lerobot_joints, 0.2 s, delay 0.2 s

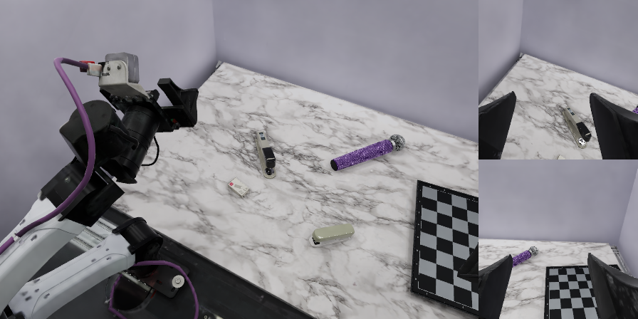R joints 26 3 21 3 21 -8, 208 -271 325, 94 7 33, 7 -100 1, 85. L joints -15 20 36 -7 -28 -12, 232 326 344, 96 25 13, 20 -94 28, 85. Camera -111 -6 726, 54 29 -79, 47 -88 -1
{"right_j1.pos": 26.1, "right_j2.pos": 2.5, "right_j3.pos": 20.6, "right_j4.pos": 3.1, "right_j5.pos": 21.2, "right_j6.pos": -8.2, "right_grip.pos": 100, "left_j1.pos": -14.8, "left_j2.pos": 19.7, "left_j3.pos": 35.8, "left_j4.pos": -6.9, "left_j5.pos": -28.3, "left_j6.pos": -12.1, "left_grip.pos": 100}

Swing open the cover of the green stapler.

{"right_j1.pos": 50.8, "right_j2.pos": 19.2, "right_j3.pos": 34.9, "right_j4.pos": -12.6, "right_j5.pos": 56.0, "right_j6.pos": 2.2, "right_grip.pos": 62, "left_j1.pos": -9.9, "left_j2.pos": 14.1, "left_j3.pos": 30.1, "left_j4.pos": -11.6, "left_j5.pos": -3.9, "left_j6.pos": -8.7, "left_grip.pos": 57}
